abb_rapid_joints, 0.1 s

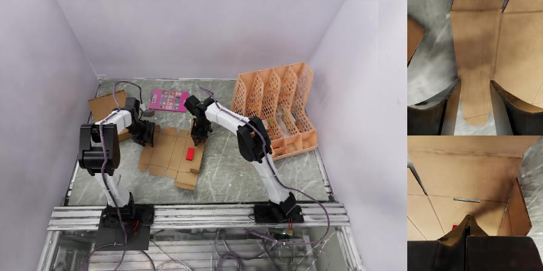R joints 40 139 118 -62 -4 53, 336 31 15, 4 12 -99, -21 -97 -13, 0. L joints -1 105 66 -39 15 9, 328 260 20, 18 -27 -94, -22 -95 23, 41. Camera -183 45 949, 51 -5 -86, -2 -100 4
T_ROB_R: MoveAbsJ [40.3,139.3,117.7,-62.4,-4.2,52.7], vmax, fine, tool0;
T_ROB_R: g_MoveTo 0.0;
T_ROB_L: MoveAbsJ [-0.5,105.4,65.6,-39.0,14.7,9.5], vmax, fine, tool0;
T_ROB_L: g_MoveTo 40.9;

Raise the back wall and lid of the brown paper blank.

T_ROB_R: MoveAbsJ [40.6,141.0,117.1,-62.5,-3.7,52.9], vmax, fine, tool0;
T_ROB_L: MoveAbsJ [-1.1,103.5,66.5,-41.6,15.1,7.8], vmax, fine, tool0;
T_ROB_L: g_MoveTo 39.9;
